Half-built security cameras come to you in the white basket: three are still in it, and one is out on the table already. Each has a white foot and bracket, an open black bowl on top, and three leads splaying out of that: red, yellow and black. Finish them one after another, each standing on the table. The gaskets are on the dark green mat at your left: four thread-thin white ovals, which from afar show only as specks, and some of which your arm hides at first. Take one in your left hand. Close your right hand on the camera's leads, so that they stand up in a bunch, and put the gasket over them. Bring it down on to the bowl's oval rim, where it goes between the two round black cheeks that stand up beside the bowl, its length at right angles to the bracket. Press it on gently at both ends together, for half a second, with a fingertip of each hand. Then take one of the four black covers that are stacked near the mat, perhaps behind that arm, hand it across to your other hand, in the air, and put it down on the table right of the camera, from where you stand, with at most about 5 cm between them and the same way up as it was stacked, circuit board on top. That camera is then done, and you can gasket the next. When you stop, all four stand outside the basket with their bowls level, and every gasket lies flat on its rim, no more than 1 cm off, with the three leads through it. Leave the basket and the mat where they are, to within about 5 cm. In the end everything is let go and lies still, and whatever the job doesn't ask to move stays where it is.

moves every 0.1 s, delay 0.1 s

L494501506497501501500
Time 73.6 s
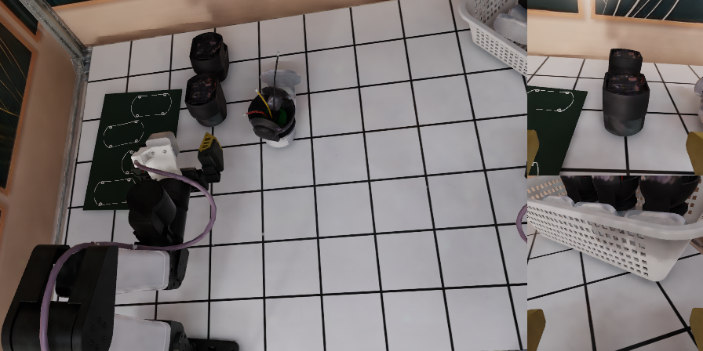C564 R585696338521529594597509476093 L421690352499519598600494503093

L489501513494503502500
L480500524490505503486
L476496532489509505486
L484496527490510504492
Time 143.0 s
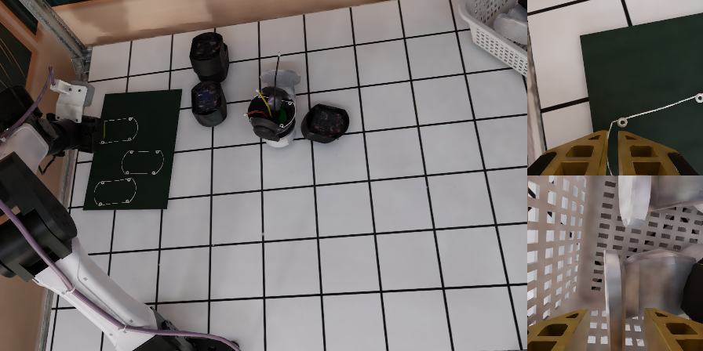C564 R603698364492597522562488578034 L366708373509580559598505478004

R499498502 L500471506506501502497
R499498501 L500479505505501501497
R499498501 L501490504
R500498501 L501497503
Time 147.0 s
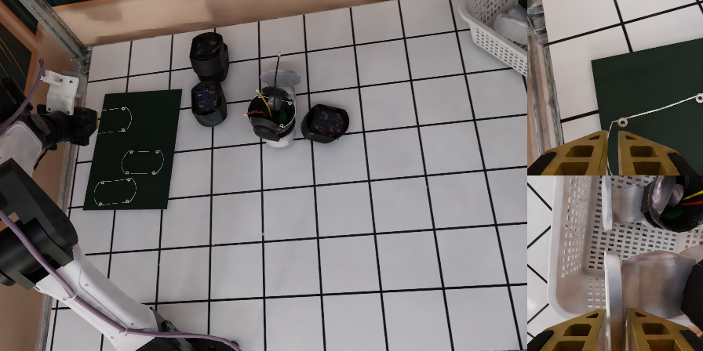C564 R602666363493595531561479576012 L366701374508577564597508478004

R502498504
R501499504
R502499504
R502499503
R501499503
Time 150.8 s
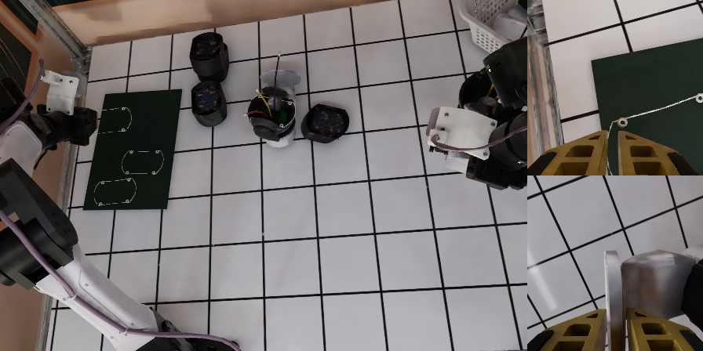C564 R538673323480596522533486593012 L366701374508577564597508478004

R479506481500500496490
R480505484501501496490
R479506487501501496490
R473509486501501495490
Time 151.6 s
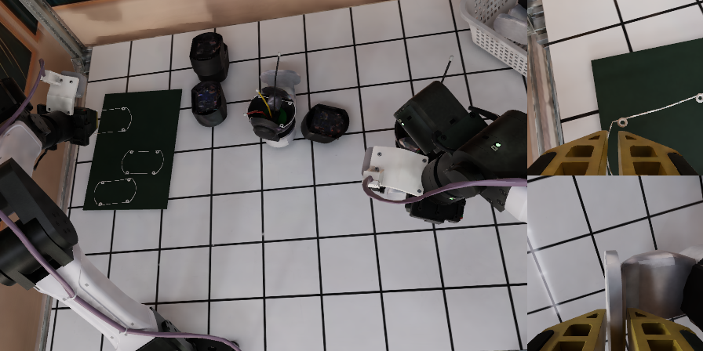C564 R517676313477596517524488596012 L366701374508577564597508478004

R476509496501500495490
R475505499503501496490
R474504499504501497490
R468506499503500496490
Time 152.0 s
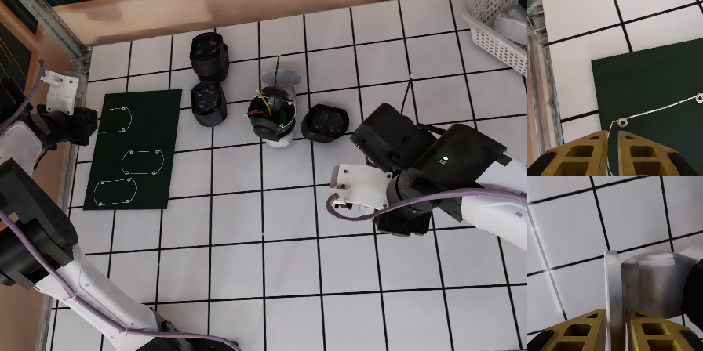C564 R507680310478597514520491598012 L366701374508577564597508478004

R476506498503500496490
R476506499503500495490
R475506498503500495490
R468507498503499495490
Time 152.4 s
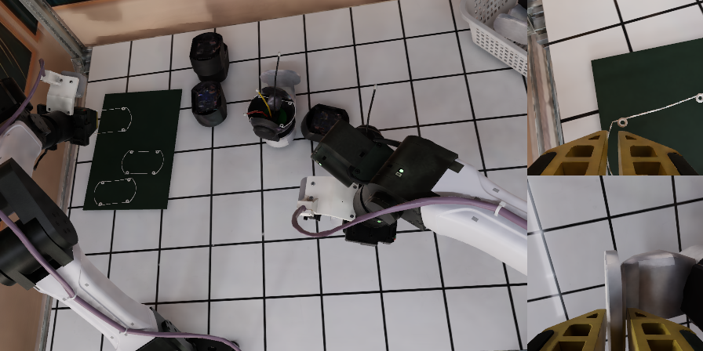C564 R495682307477597512516491598012 L366701374508577564597508478004

R477507496503500495490
R478508496503500495490
R476507497503500495490
R469507498503499495490
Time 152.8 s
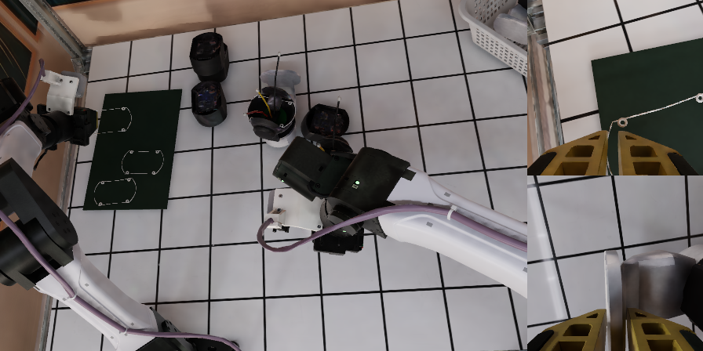C564 R484684305476597511511492599012 L366701374508577564597508478004

R478507496503499494490
R481511494502499493490
R481512495502500493490
R477513496502500493490
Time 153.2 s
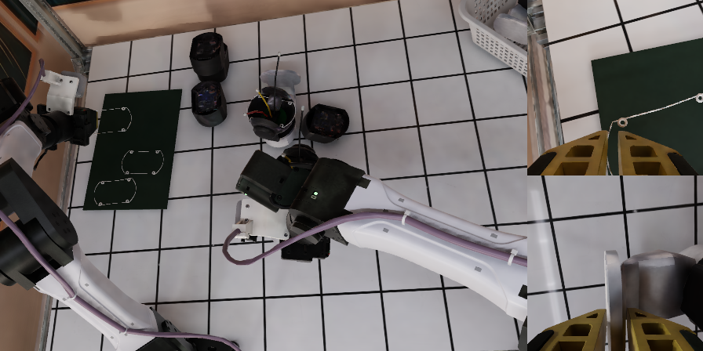C564 R472686303474596510507492599012 L366701374508577564597508478004

R488512495502500492490
R501518495502501491490
R510521498502502491490
R511524501503503491490
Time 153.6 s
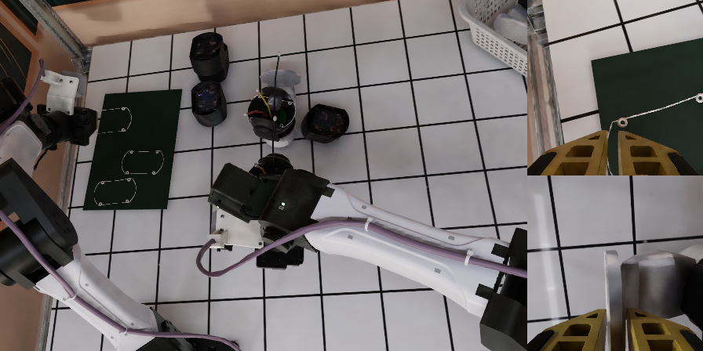C564 R464689301474596508504492600012 L366701374508577564597508478004

R511526501503502491490
R511528501503502492490
R511525501503502492490
R510522502504502493490
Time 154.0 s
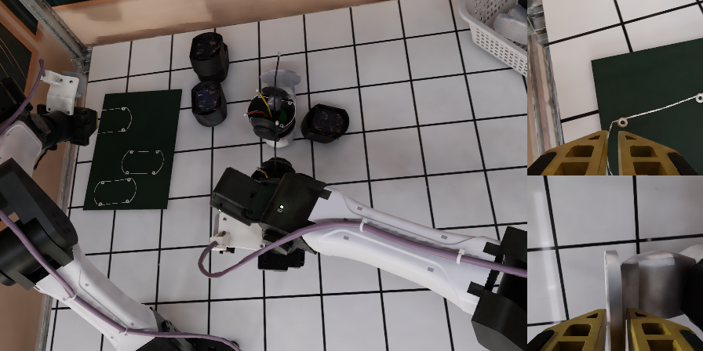C564 R464693301475597508504493600012 L366701374508577564597508478004

R509519502504502494490
R510520502504502493490
R511521502503502493490
R510521501503502493490
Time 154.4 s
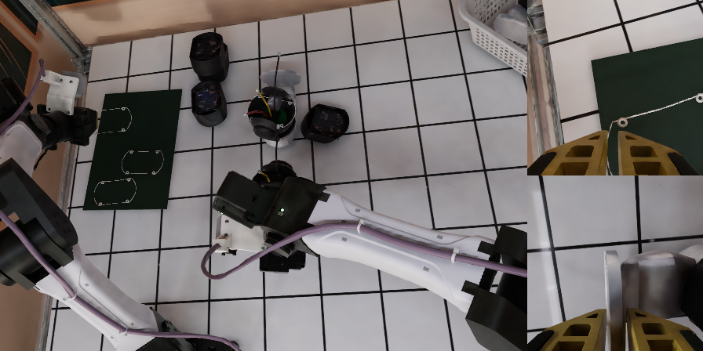C564 R464696301475596508504493600012 L366701374508577564597508478004

R511519501503502493490
R511517501503502493490
R512514501503502493490
R512513501503502493490
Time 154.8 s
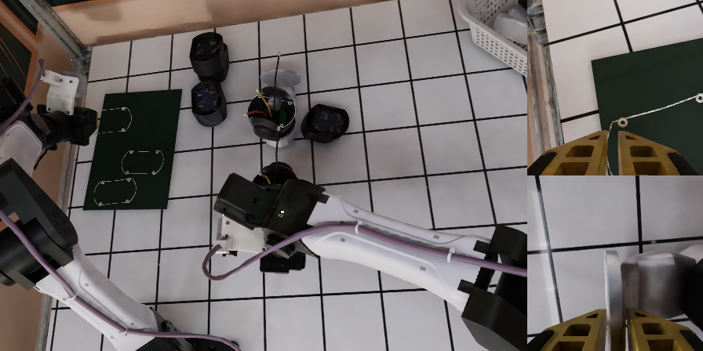C564 R463697301475596508504493600012 L366701374508577564597508478004

R512513500503502492490
R512513500503502492490
R511511500503502493490
R510508500502502494490
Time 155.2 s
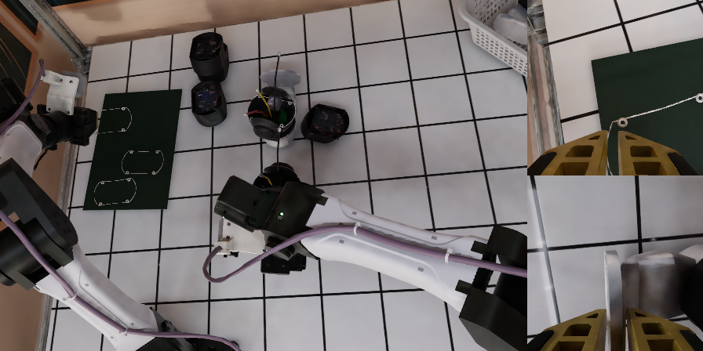C564 R464699301477597510505491600012 L366701374508577564597508478004

R507504501501501496490
R505502501
R504502500
R504501500
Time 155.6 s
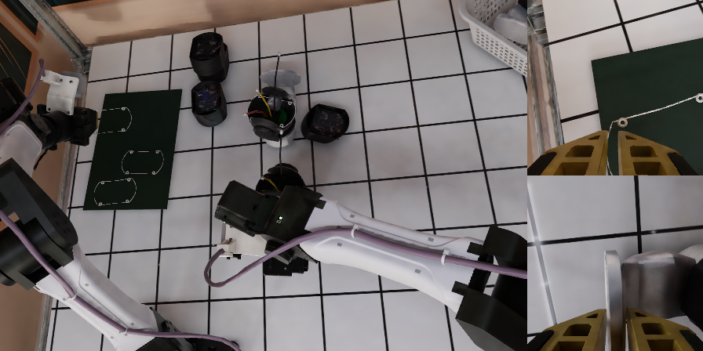C564 R465700301479597512506489599012 L366701374508577564597508478004

R504501499
R504501499
R504501499
R503501500
R502501500
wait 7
R501500499500500500523
R501500499500500500524
R501500499500500500519
R499500498
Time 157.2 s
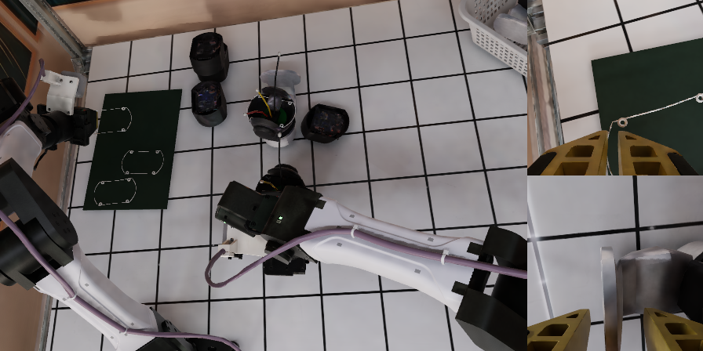C564 R466700302481597513505488599034 L366701374508577564597508478004

R498500498
R498500498
R498492498500500503500 L509495495499501500497
R498484499501500505500 L519490490499502500497
R498474499502500507500 L529483484499503499497
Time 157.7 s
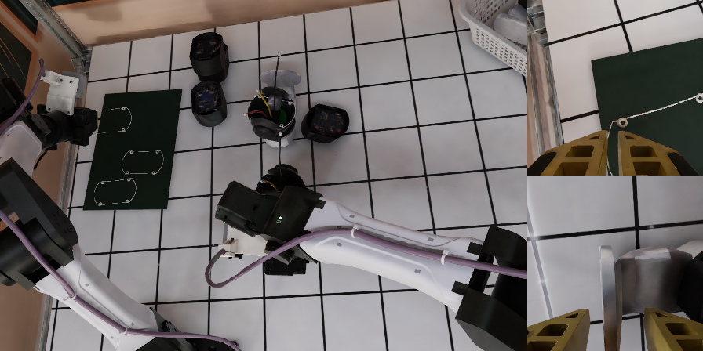C564 R466700302481597513505488599034 L366701374509577563597508478004

R498464499503500509500 L538473480499504500497
R498456499504500511500 L539464482500505500497
R500459502505501514507 L539464480500505500497
R503468504506502515507 L540470476498504499497
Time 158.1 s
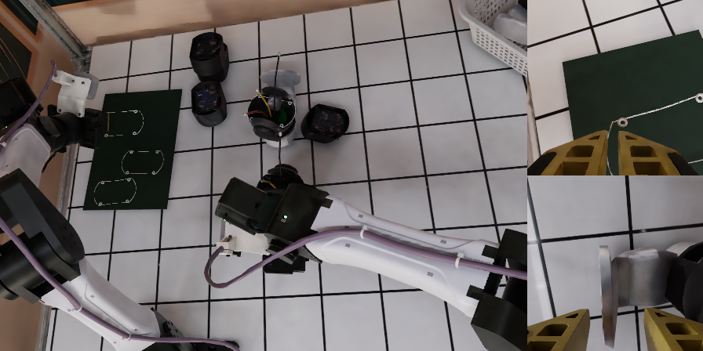C564 R466694302477596515506486599035 L376696371511577563596508473004

R504478505506503516500 L542476471496504498497
R500479511506504520509 L543476471495504497497
R496476516507505523509 L542475471495504498497
R493471517507505526505 L541475471495503498497
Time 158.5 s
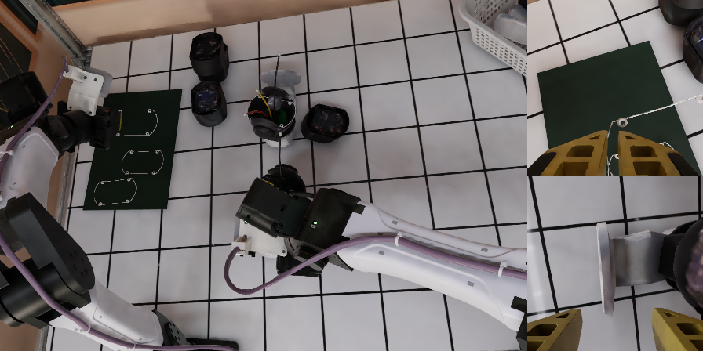C564 R471692302471594519509483598046 L388688366516577562594507468004

R490469516507504527508 L542477469495503498497
R489468514507503528508 L542478469495503498497
R489469514507502528505 L541479468495503498497
R490469514507502529508 L540479468494503498497
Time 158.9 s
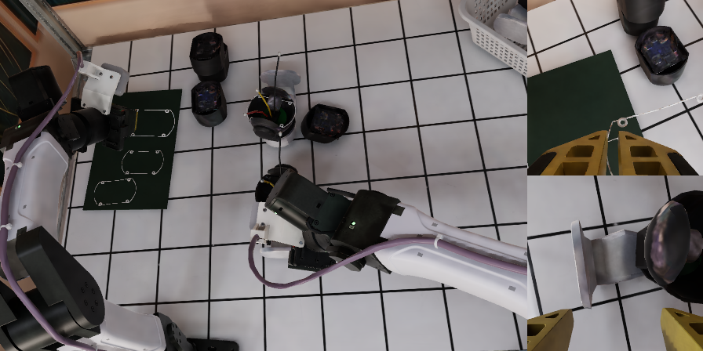C564 R474691306458588524517481597056 L400680361520577561593506463004

R490468515506502530508 L539480468494503498497
R490467515506502530505 L539480468494502499497
R490466515506501530509 L538479468494502499497
R490465514507500530508 L537478468495502499497
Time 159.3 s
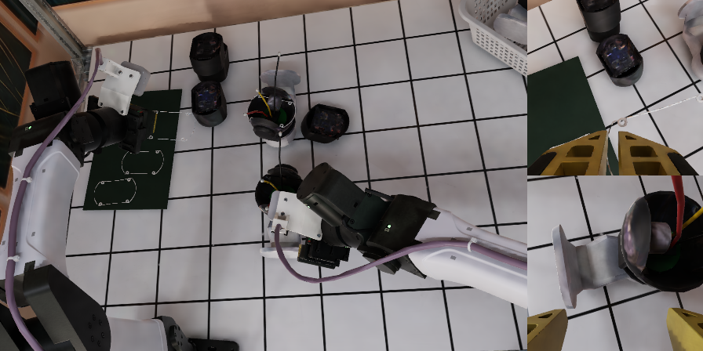C564 R477690309445579528524482595065 L413674355524578558590503457004

R491465514507500530500 L536476468495502499497
R492464514507499531508 L535474469496502500497
R492463514506499531508 L535471471496502500497
R493461513507498531505 L534468472498501500497
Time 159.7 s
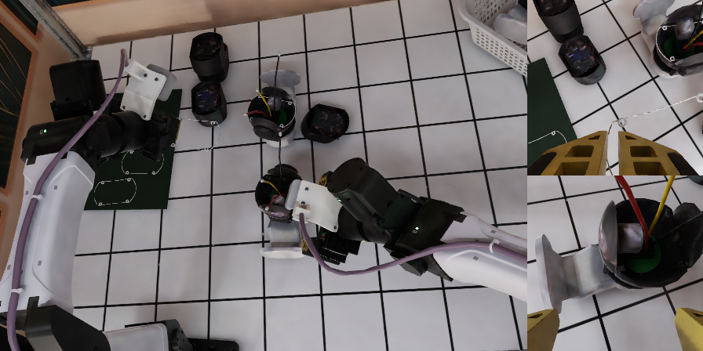C564 R479690313434568531530486594076 L426669348528580553588500452004

R493459512507498531509 L533469472498501500497
R494459511507497531508 L533472471
R495458511507497531500 L533473471498500500497
R493459507507496526500 L520479478
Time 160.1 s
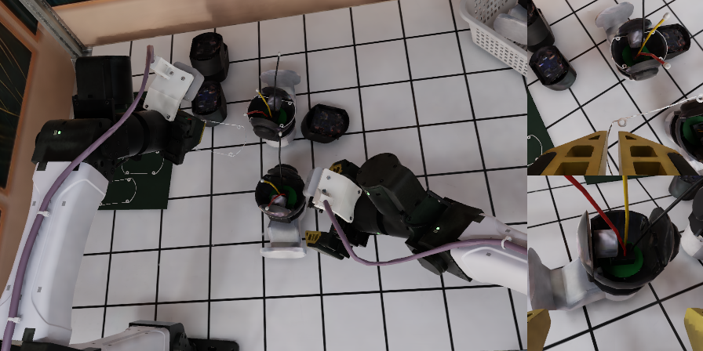C564 R481689317423555533535493593086 L439663342532581549585498448004

R493461505507496523506 L516484480
R493464504507495521506 L514489481500497501497
R496470504506496520500 L518490481
R498475503505496518500 L516491482
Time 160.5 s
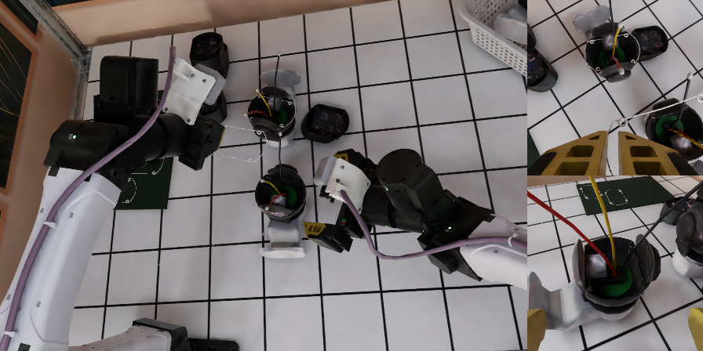C564 R481685319416542534536497593091 L447661338533582548584497447004

R497479501505496515500 L508493485501496501497
R497481500504496513500 L504495487501496501497
R497482500504496512500 L503496488501496501497
R498483501504496512500 L503498489500497501497
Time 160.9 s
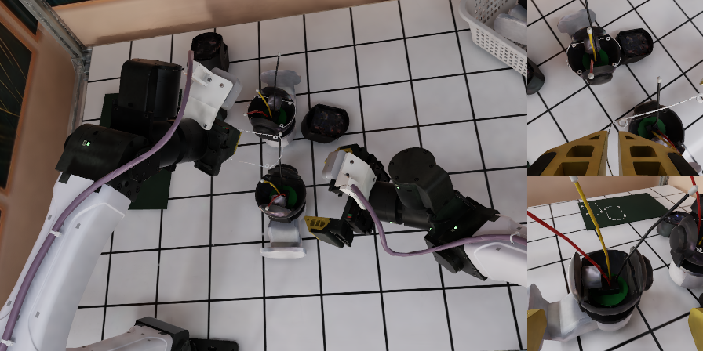C564 R481682321413534534536499593091 L453660336533581548584497447004

R499485500504497511500 L503499489
R499486500504497511500 L503499490
R499485499504496511500 L503499490
R498485499504496510500 L501498491
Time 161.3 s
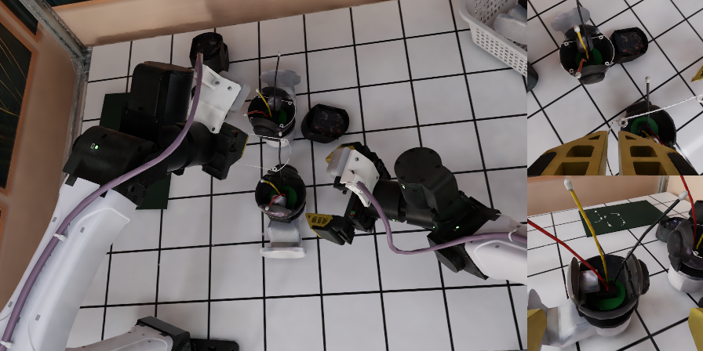C564 R482682322411530534536501593091 L455660334533582547585496447004

R498485498504497508500 L498497493
R498485497504497507500 L496497494502498501497
R498486497504497507500 L496497495502499501497
R498487497504497506500 L496496495
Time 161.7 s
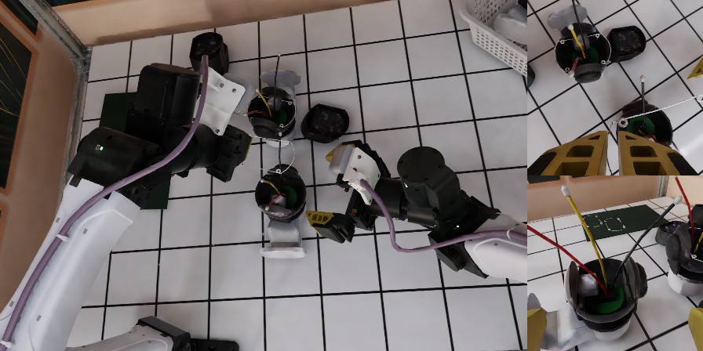C564 R482682322410528534536502593091 L456661333532582547585496448004

R498487498504497506500 L497495496
R499489499504498504500 L498497497
R499492500503499503500 L499500498
R500496500 L500502499
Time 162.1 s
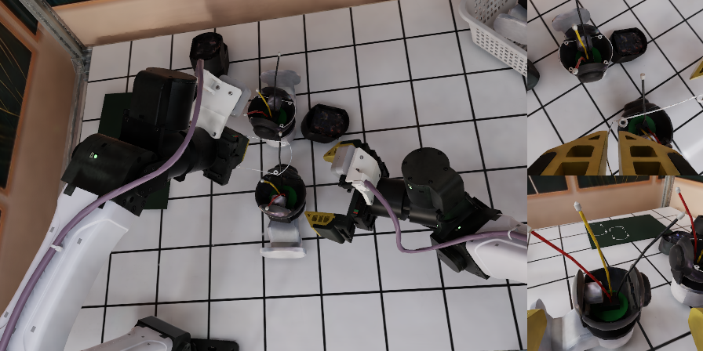C564 R481679321408523532533502594091 L455659332532581549585498448004

L500502499
hold
hold
hold
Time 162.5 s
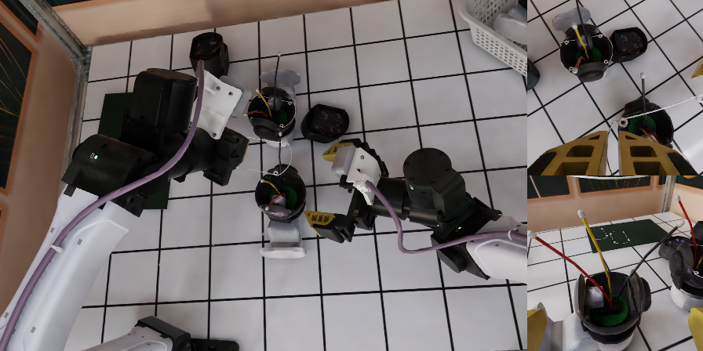C564 R481678321408521532533501594092 L455659332532581549585498448004

R492503502500499500500 L496507497500498500497
R483504504500498500500 L492512495
R471506506500496500500 L493509497
R463500508501495501500 L496499503503498499497
R464493507502495502500 L500493507504499498497
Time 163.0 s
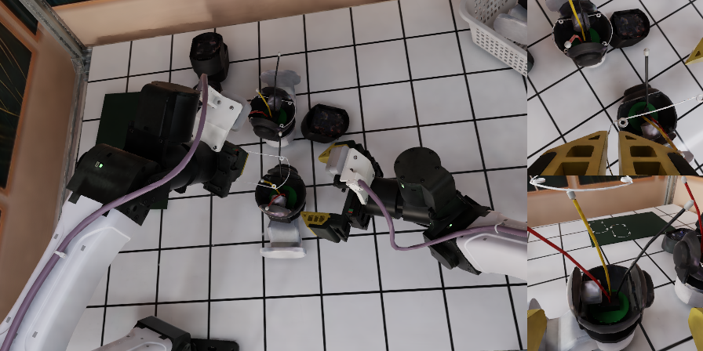C564 R478682322408524530531503595092 L454664329530584546586497449004

R468491506503496502500 L500492507504499498497
R474491507503497502500 L500492507504499498497
R476493506502497502500 L500493507504499498497
R478494505502497501500 L500493507504499498497
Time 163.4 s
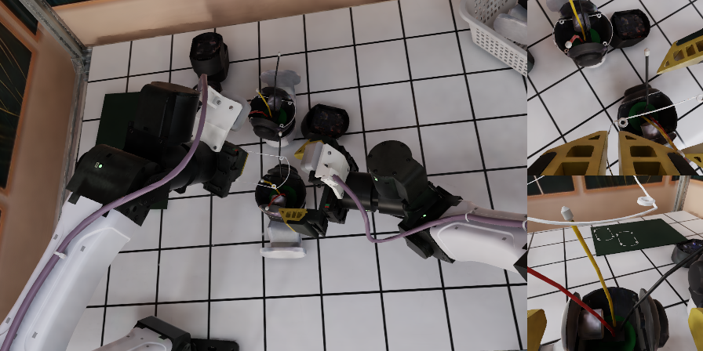C564 R470682324406522526527502596092 L454664329530584546586498449004

R483494503 L500494506503499499497
R484493502 L499496504
R485495502 L500497502
R484496502501498501500 L500498502
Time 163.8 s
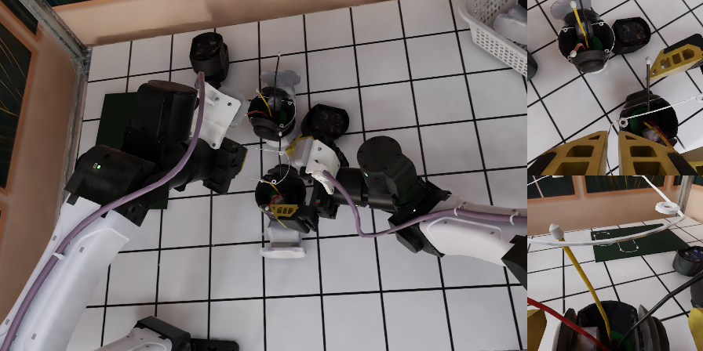C564 R466681326406520526526501596092 L454663330530582548586498449004

R484497502 L500498501
R484497502 L500498501
R486495502 L500498501
R489495501 L500498501
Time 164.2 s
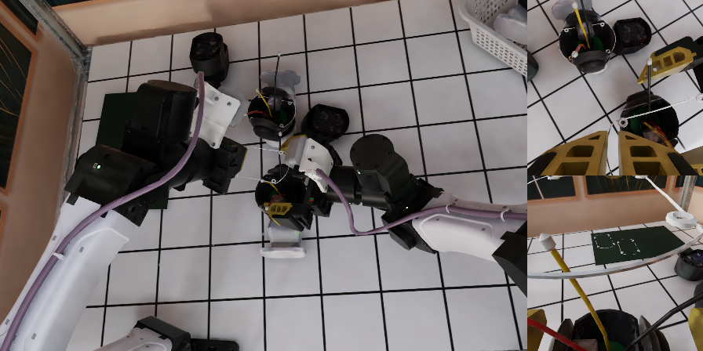C564 R464681327405520525525500597092 L454663331530582549586498450004

R491497500 L500498501
R492498500 L500498501
R492498500 L500498501
R492498500
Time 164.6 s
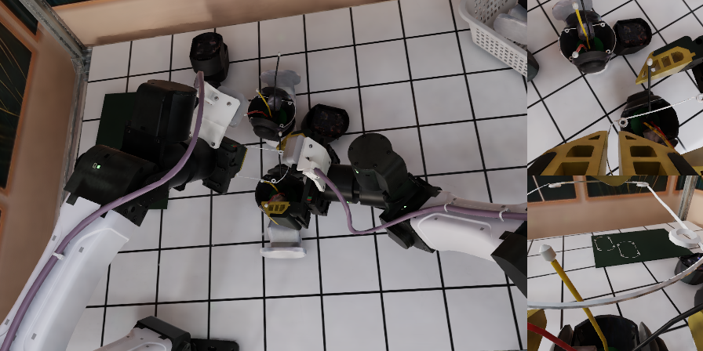C564 R463680327405519525525500597092 L454663331530582549586498450004

R493500500
R497502500
R499504501
R501504501
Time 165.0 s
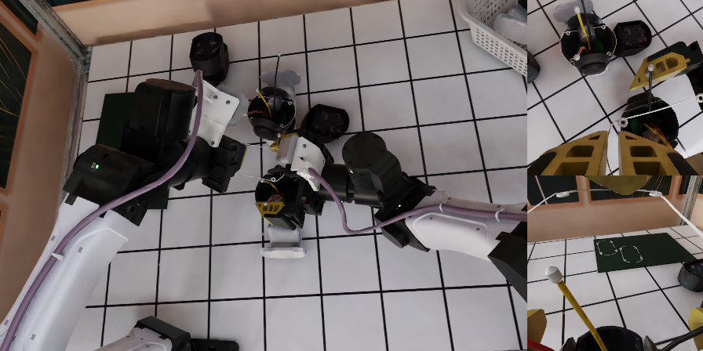C564 R461679326405519524524500597092 L454662331530581549586498450004

R501502502
hold
hold
hold
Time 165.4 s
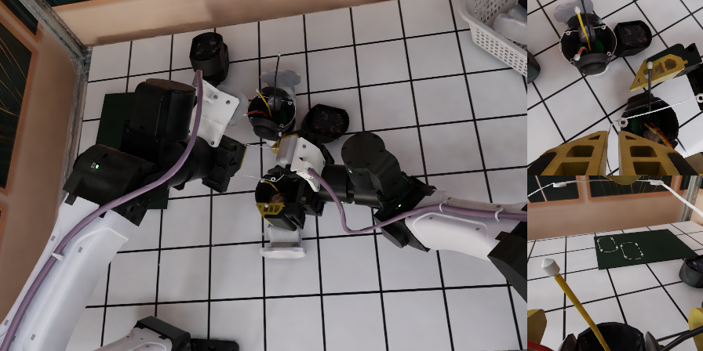C564 R461680326405520523524501597092 L454662331530581549586498450004

hold
R500499501501500500460
R500499501501500500460
R500499501501500500460
R500500500501500500460
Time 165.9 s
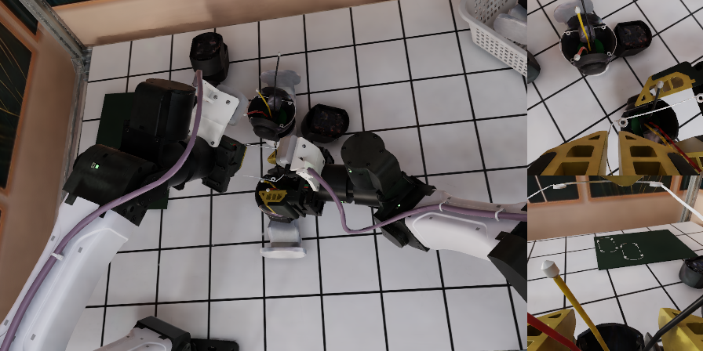C564 R461680326405520523524500597048 L454662331530581549586498450004

R500500500501500500460
R500500500501500500476
R500500500501500500494
hold
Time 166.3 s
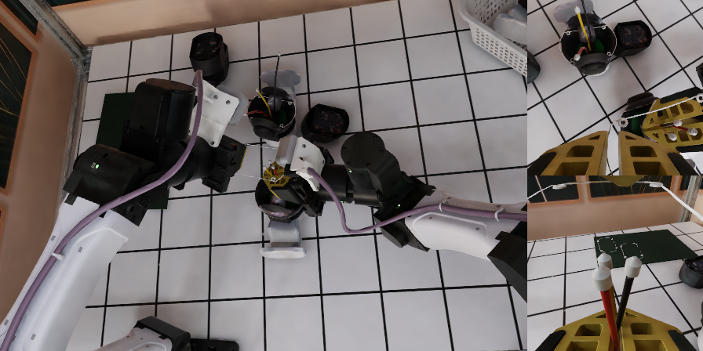C564 R461680326405520523524500597001 L454662331530582549586498450004

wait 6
L500506499
L500511499
L500517499
L500523499
L500523500
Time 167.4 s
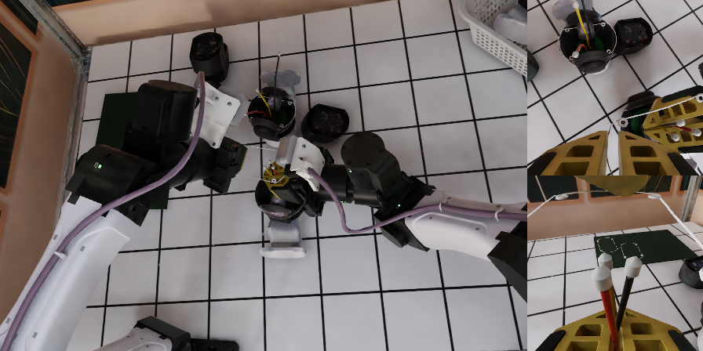C564 R461680326405520523524500597001 L454664331530582548586498450004

L500520501
L501512502503500498497
L501506502504500498497
L501501502504500498497
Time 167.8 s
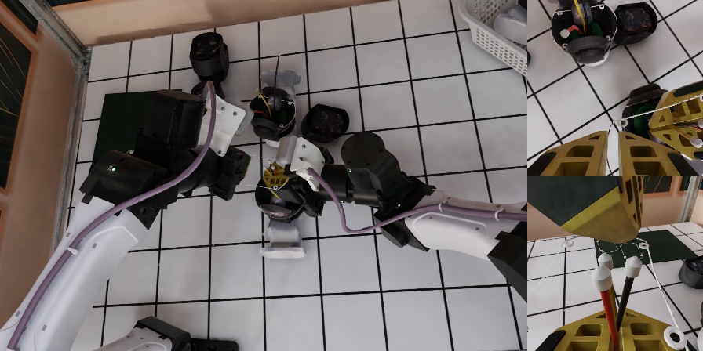C564 R461680326405520523524500597001 L453670330529584546587498450004

L501500501504500498497
R501500500500500500520
R501500500500500500520
R500500500500500500514
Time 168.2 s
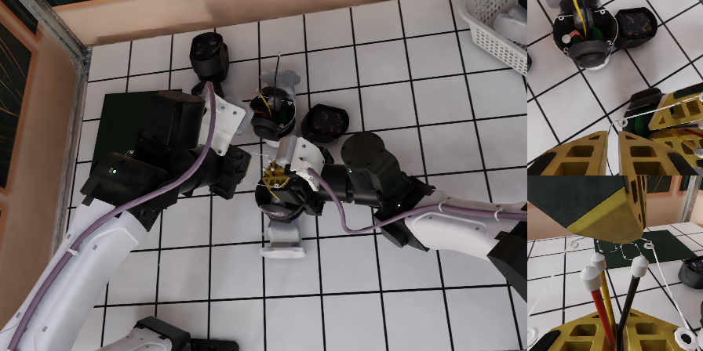C564 R461680326405520524524500597013 L453671331530582548587498450004

hold
hold
hold
R515499496499502500510
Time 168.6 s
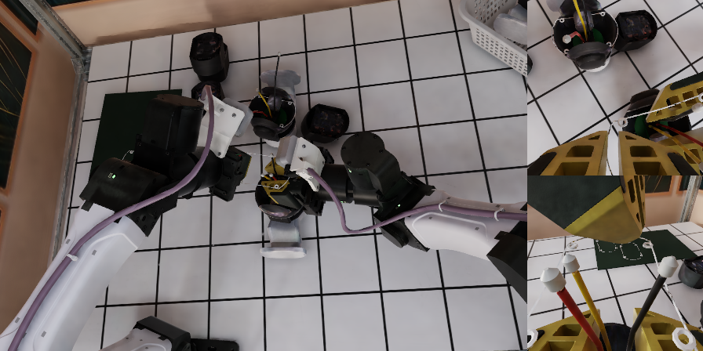C564 R461680326405520524524500597020 L454670331530581550587498450004

R530498493499504500510
R528497492499503500506
R534487493500505501513
R538483494500506501513
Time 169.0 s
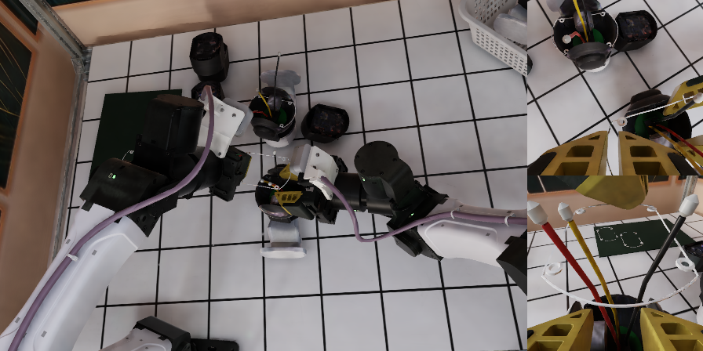C564 R467683324406523525526501597032 L454671331530581550587498450004

R536483492500505501507
R533481494501505502507
R530485493500504502507
R523492493499503501500 L501509498
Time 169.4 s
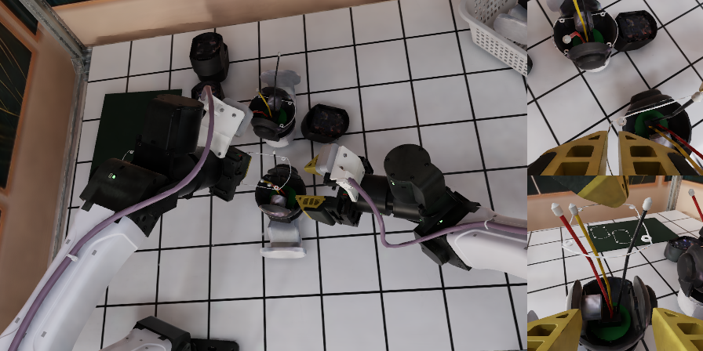C564 R477681323407522530531501595046 L454671331531581550587498450004

R515491496 L502516497
R507490497 L503515497
R505491497 L503512500
R505491497 L505509502
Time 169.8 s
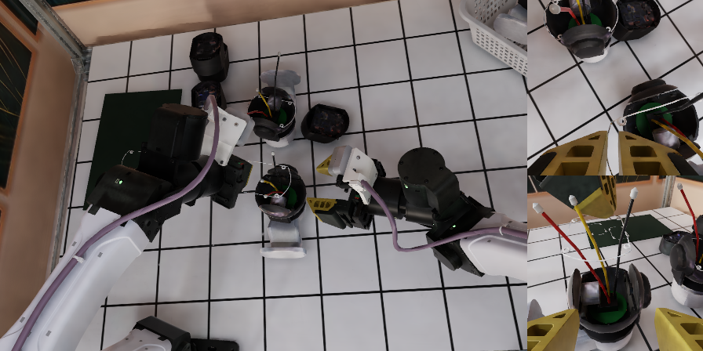C564 R480681322408523532533501594048 L453676329530583548587498450004

R505491497 L505510501
R505492498 L505509501
R504496499 L505506502
R502501499 L505504502
